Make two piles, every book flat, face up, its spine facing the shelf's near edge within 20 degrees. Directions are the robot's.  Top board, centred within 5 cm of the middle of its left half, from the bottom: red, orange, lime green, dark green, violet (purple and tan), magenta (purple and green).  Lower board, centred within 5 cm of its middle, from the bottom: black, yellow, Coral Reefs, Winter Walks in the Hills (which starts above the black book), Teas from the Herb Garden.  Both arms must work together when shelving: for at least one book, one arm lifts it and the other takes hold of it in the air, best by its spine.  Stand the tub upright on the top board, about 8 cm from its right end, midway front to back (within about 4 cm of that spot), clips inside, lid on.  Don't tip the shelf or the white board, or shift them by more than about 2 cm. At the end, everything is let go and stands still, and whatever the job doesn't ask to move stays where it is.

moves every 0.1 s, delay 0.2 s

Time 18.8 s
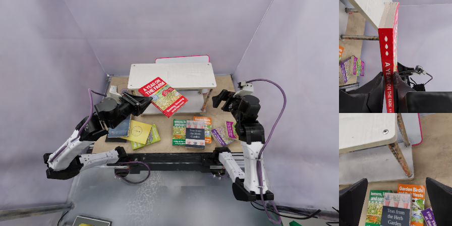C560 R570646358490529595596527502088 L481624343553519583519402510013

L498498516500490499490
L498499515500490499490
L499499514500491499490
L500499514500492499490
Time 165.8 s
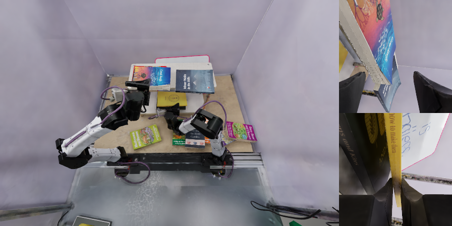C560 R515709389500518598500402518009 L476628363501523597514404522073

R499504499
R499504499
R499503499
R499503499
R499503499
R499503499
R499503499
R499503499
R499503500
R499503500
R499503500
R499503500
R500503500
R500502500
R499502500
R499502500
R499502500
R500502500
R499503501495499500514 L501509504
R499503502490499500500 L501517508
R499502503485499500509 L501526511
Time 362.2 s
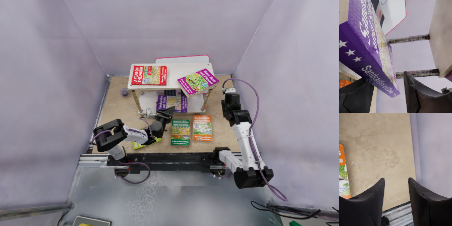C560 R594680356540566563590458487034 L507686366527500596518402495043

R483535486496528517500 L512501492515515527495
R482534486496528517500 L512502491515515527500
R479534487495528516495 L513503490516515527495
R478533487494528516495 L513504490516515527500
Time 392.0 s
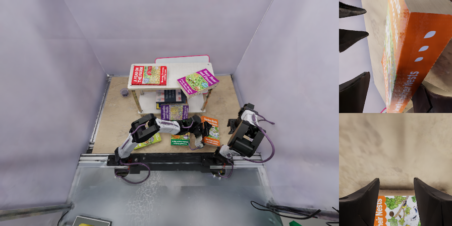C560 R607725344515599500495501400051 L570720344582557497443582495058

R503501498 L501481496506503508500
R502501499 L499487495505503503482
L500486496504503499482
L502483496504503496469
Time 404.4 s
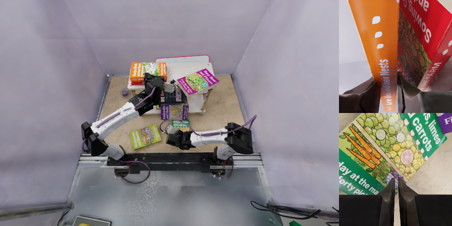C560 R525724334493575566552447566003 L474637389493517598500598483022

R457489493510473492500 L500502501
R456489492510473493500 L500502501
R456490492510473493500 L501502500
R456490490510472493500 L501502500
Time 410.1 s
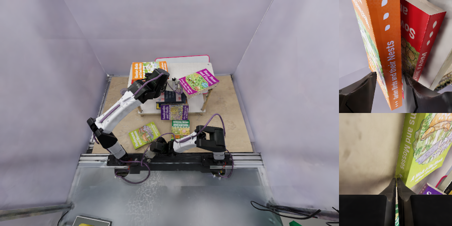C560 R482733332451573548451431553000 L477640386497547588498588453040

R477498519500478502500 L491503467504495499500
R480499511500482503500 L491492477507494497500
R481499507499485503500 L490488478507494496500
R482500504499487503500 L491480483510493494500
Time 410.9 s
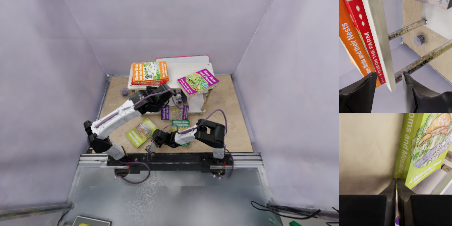C560 R477733341441573535439432540000 L478648370496555584493583445040

R484498505499493503500 L488470491514493493500
R485499504499493503500 L489471492513493494500
R486500504498494503500 L490471492514493494500
R487500503498495503500 L490472495513493494500
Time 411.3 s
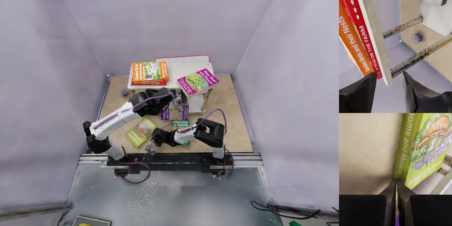C560 R476733342440573532437432537000 L477648366496555584493583445040

R487500502498495503500 L490471498514493493500
R488500502499496503500 L490471501514494493500
R489499501499496503500 L491470503514494493500
R490499501499497503500 L491471503514494493500
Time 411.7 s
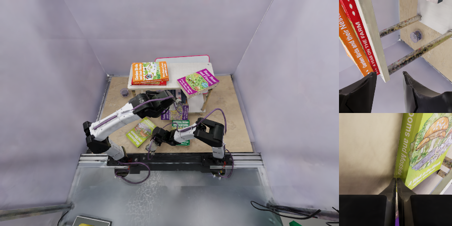C560 R475733343439573531437432537000 L477648364495555584493583445040

R493498501499498503500 L492471503513494493500
R495498500 L493473503513495494500
R497498500 L496477503511496494500
R498498500 L498483504509496496500
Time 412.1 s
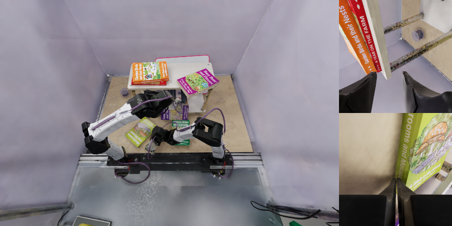C560 R473733343437572528437431536000 L475645364495551586495586448040

L500489504506497498500
L501495504503498500500
L502498502
L503500502
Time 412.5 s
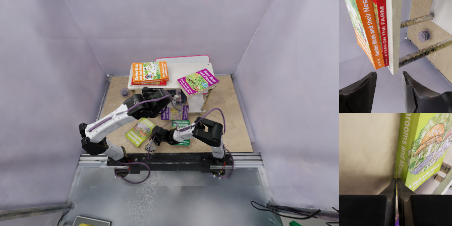C560 R472733343436572528437431536000 L474641364494544589501590456040

L503501501
L503502501
L502502500
hold
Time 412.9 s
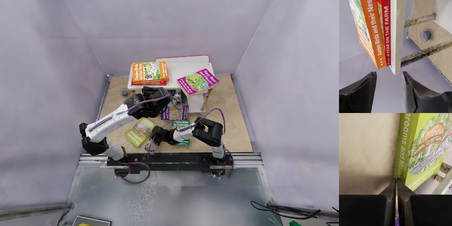C560 R472733343436572528437431536000 L474640365493544590501590456040

hold
hold
hold
hold
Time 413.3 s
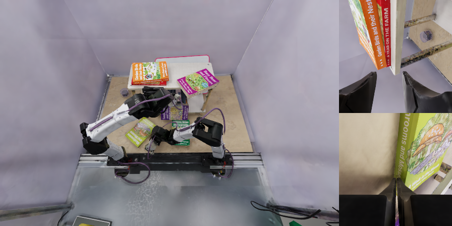C560 R472733343436572528437431536000 L475640365493544590501590456040

R506495496 L490513497497495495500
R511491492 L480525494496489490500
R511491492 L481524494496490490500
R514484481501498501500 L476531491495487488500
R517480470501496501500 L472531491495485485500
R518485468500496500500 L472528492496485486500
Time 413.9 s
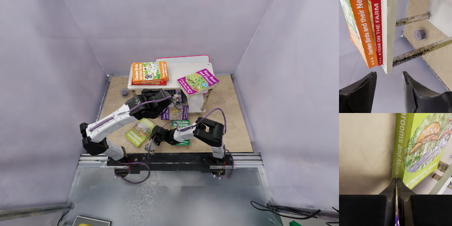C560 R472731343435571528439429535000 L473644363491546588508589455040

R505497469500494501500 L469532490495483485500
R494513473501493502500 L469534488495482483500
R496522478500495499500 L474531489495485486500
R502524484500496497500 L472533487495483485500
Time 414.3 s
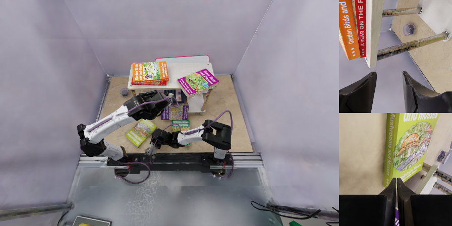C560 R471723334429566525441425529000 L467651362486550585524585454040

R509518492500499496500 L471535486495481483500
R511512498500500497500 L467542483494478482505
R512513497500500496500 L465544481493477481505
R514515497499500495500 L467543479493476480505
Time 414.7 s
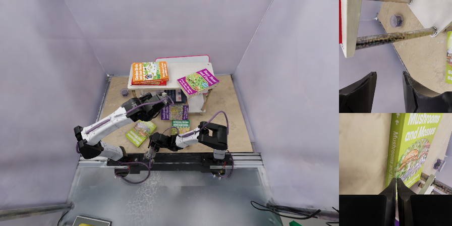C560 R467725330426563523442423526000 L459661358479556580544578456041

R514516497499500495500 L469542479493476479500
R513514497499500495500 L471542479493475480500
R508508498500500497500 L472543478493475480500
R503503499 L474542478493475481500
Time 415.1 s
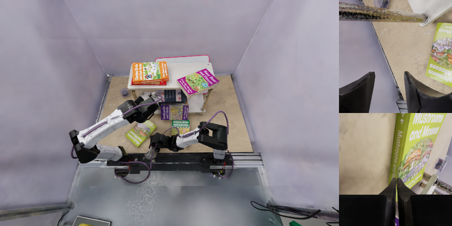C560 R469727330427565522441424527000 L451670354474563573563568463045

R502502500 L475542479493475481500
L478540481494475481500
L480539482494475481500
L485539485494475481500
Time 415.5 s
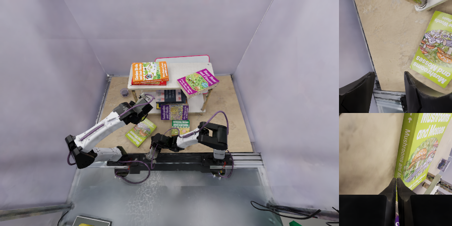C560 R470728330428566522440425527000 L442681349469573561582553478045

L487538487495475481500
L490538490494475481505
L491538492494475481505
L492536495495475482500
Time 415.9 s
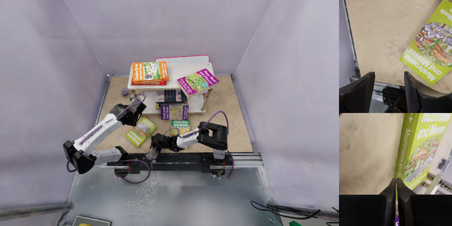C560 R470728330428566522439425527000 L437689345467579551591541494046

L493536497495476482500
L495536500495476482500
L496536502494476482500
L497536506494476482500
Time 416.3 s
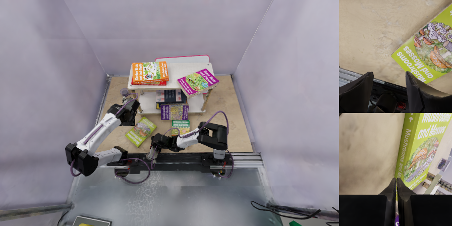C560 R471728330428566522439425527000 L432698344468587537595526518050

L499536508493476482500
L500534510494476482500
L502533512494476482500
L503533514494476483500
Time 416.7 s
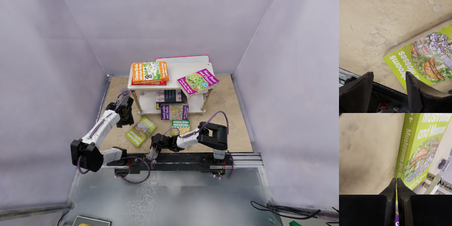C560 R471728330428566522439425527000 L430706347473593526591517537050

L504533515493476483500
L506530517493476484500
L507524518495478485500
L508517519498481486500
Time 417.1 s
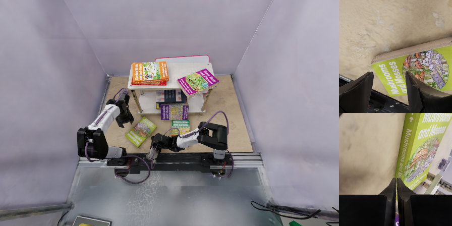C560 R471729330428566522439425527000 L429715351480597513583509556050

L507510519500483488500
L506508516500486490500
L505507512499488492500
L505507510499489493500
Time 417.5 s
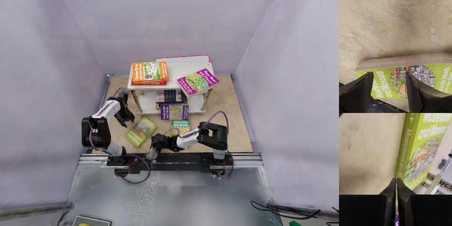C560 R471729330429566522439425527000 L431721356489599505572504569050

L504506508499490493500
L503505508499490494500
L502505508499490494500
L502504506499491495500
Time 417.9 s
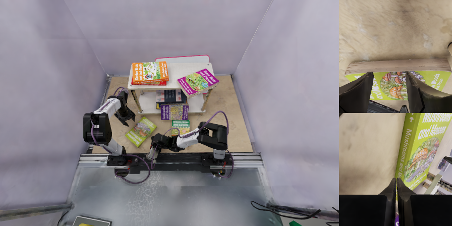C560 R471729330429566522439425527000 L432723358493600503568503573050

L501502503499493496500
L500501501500495496500
L500500501500496497500
L500500500500496497500
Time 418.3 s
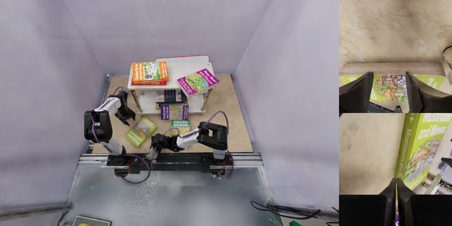C560 R471729330429566522439425527000 L432724360495600502565502576050

L500500500500496497500
L500500499500497498500
hold
hold
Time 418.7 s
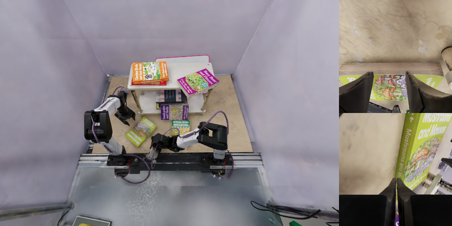C560 R471729330429566522439425527000 L432724360496600502562501578050

hold
hold
hold
hold
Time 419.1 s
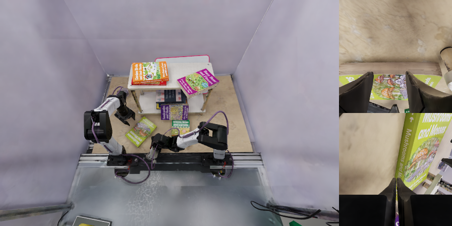C560 R471729330429566522439425527000 L432724361497600502562500579050

R498508501 L500507498
R497515502 L500513498
R497515502 L500514498
R495514502 L501517496
R493508503500501503500 L501517496
R491506504501501504500 L501518495
R492506504500501503500 L501516495
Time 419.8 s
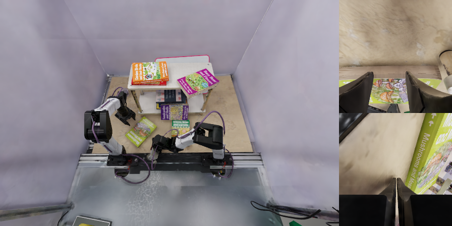C560 R471735330431569522436428527000 L432726361497600504562499579050

R495506503 L501515496
R498506502 L502515496
R499506501 L502516495
R500506501 L502517494497501500500
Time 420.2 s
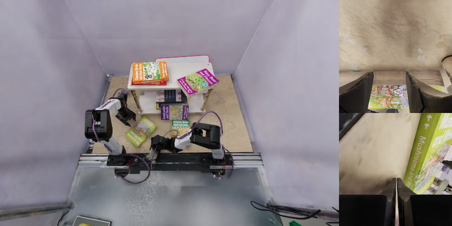C560 R469735330428566523439425526000 L432729361497600504562499579050

R500506501 L502515494
R500506501 L502512495
R501506499 L502509494
R501506498 L501507494
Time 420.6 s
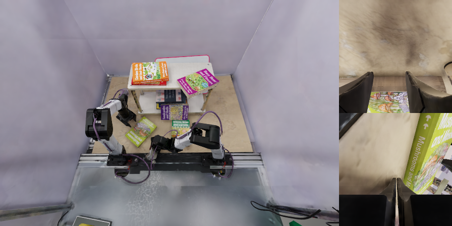C560 R469735331428565524440424526000 L432733361497600503561499579050

R501506498 L501506493
R502506498 L502506493497501500500
R502506499 L502506492497501500500
R502506498 L501506493
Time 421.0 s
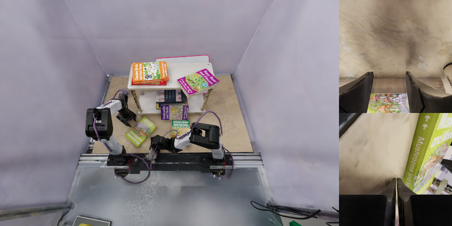C560 R468735331428565524440424526000 L432733362497600504561499579050

R502506498 L500504495
R502506498 L500502498
R503506498
R503506498
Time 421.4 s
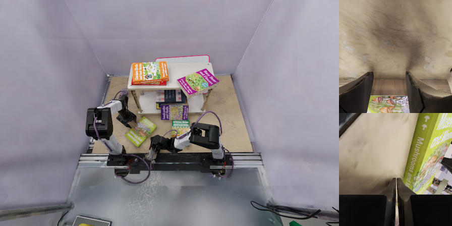C560 R468735331428565524440424526000 L432734360497600501561501579050

R503505498
R501501499 L503496498
R499498501 L505493496
R494498505 L511493492
R489498509 L517494488
R490499509 L515494489
R494501507 L509492494
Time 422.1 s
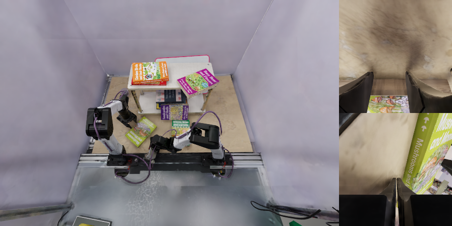C560 R467735331429567523439425527000 L434735359497600501562501578050

R499500503 L510492486496499496500
R501498502 L516493475491500492500
R501498502 L521492465486501490500
R501498502 L526491456482501487500
